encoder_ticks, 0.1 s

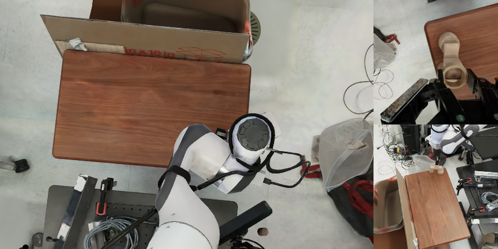R joints -13 15 -12 -124 4 141 -17, 519 -236 136, 2 -1 -100, 18 98 -1, 40. Camera 420 -106 1411, 10 1 -99, 13 -99 0
1903,2224,1912,638,2096,3656,1856,40

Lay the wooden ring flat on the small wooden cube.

1903,2225,1913,637,2099,3660,1854,0
